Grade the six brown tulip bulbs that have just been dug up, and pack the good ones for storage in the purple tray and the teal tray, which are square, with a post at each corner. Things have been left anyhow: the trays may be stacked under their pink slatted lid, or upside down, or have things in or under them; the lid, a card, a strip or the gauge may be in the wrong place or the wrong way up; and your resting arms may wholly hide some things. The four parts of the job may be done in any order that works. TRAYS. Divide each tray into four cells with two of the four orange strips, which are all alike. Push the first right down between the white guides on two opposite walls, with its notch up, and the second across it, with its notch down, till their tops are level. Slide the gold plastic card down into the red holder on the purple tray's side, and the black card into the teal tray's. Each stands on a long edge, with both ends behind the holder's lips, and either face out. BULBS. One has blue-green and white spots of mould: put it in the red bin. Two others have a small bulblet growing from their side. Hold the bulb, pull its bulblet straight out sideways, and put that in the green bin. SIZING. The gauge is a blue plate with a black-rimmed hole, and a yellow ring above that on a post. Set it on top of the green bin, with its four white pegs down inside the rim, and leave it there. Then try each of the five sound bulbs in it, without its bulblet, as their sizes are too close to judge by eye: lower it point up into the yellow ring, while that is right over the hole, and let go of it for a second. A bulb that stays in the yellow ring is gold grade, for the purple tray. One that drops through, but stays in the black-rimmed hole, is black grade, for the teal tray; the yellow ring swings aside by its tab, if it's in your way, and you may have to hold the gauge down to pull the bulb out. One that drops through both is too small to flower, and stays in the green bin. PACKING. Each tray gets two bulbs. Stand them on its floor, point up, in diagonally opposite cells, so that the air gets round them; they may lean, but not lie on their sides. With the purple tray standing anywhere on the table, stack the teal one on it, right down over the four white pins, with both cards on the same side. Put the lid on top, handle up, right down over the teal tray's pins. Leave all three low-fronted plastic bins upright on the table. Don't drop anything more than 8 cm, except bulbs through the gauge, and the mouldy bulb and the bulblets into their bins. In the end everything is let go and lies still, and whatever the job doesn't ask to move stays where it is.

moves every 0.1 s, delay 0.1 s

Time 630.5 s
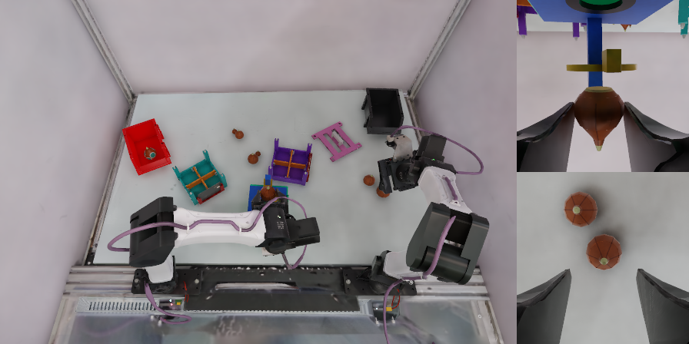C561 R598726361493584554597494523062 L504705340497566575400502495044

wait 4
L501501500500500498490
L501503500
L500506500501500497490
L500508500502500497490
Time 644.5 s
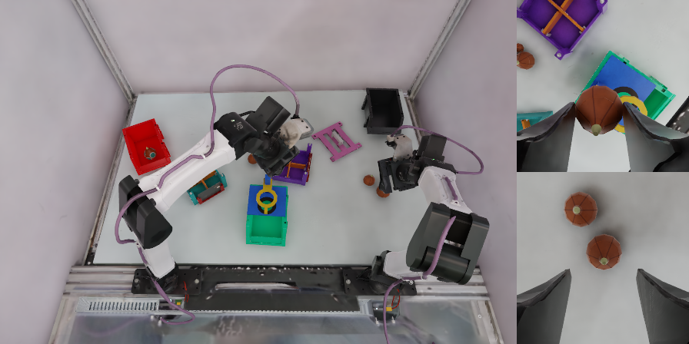C561 R598725361493584554597494523063 L510689360542584533552507415043

L509513535502499499490
L511516534503500497490
L515520540504500496490
L514518538504500496490
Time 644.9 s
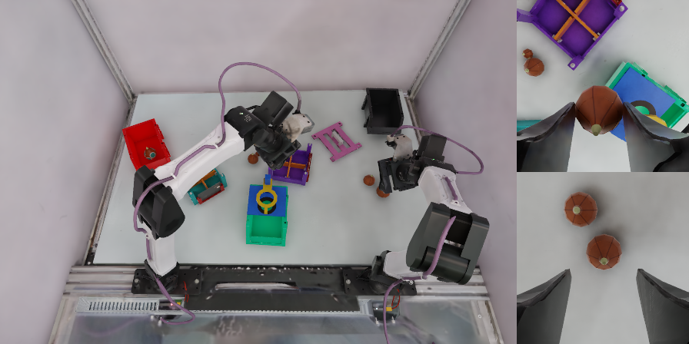C561 R598725361493584554597494523063 L511696368539586533553508416043

L514524537504500496490
L514526535504500496490
L514525533504500495490
L511533530503500496490
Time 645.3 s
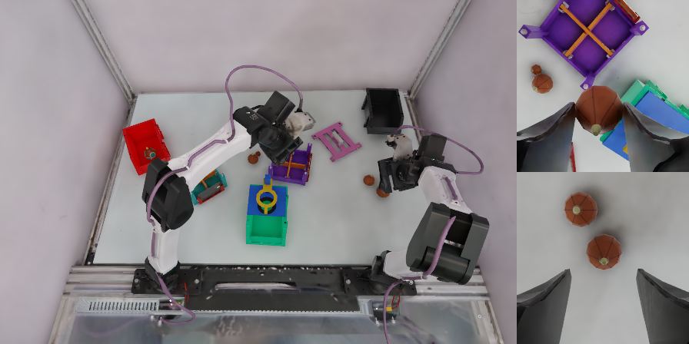C561 R598725361493584554597494523063 L513703376539585536555510417043

L509540528502500497490
L508541523502500497490
L509538521502501497490
L507532518502501497490
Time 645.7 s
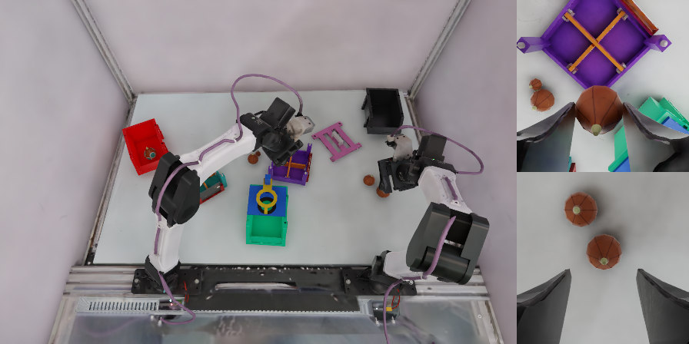C561 R598725361493584554597494523063 L515715381539585537555510417043

L507525516502501496490
L505520514502501496490
L504517512502501497490
L504516510501501497490
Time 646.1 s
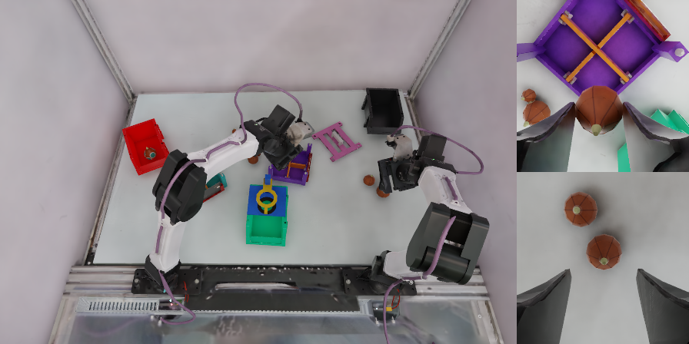C561 R598725361493584554597494523063 L515722383539584537555511417043

L503515509501501497490
L503516508
L502516508
L503515509
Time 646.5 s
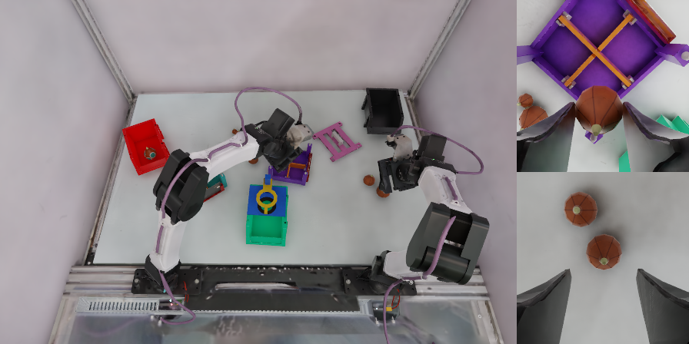C561 R598725361493584554597494523063 L516725383540584538555511418043

L502512508
L502510508
L501508507
L502506507
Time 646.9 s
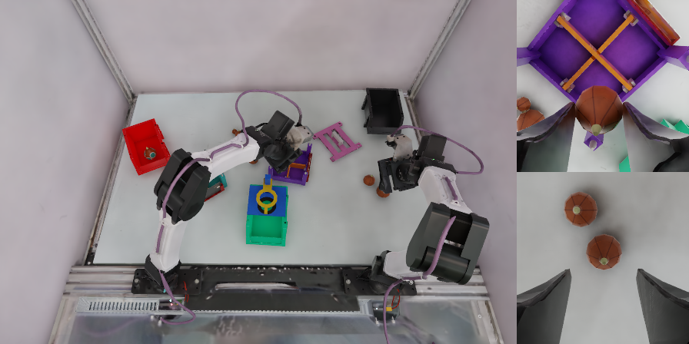C561 R598725361493584554597494523063 L516727384540583538555512418043

L501507507
L501507506
L501506506
L501503504
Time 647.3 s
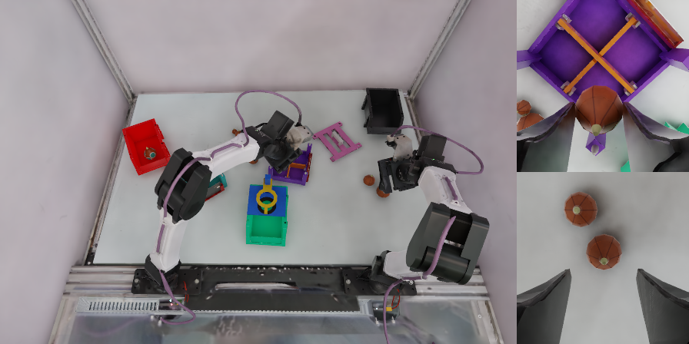C561 R598725361493584554597494523063 L516728385540583538555511417043

L502499502
L502497501
L502496501
L501497501
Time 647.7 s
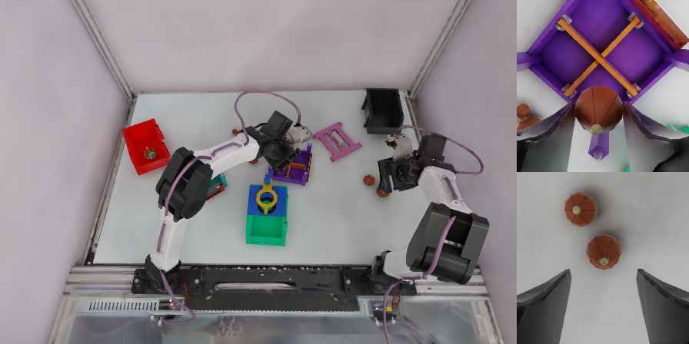C561 R598725361493584554597494523063 L516729385541583537555510417043

L501497500
L501497501
L500497501
L501497501
L500497501
L500497501
L501497500
L500497500
L500497500
L500498500
L500498500
L501498500
L500498500
L500498501
L500503501
L500509501
L500513501
L500517500
L499519499
L497523497
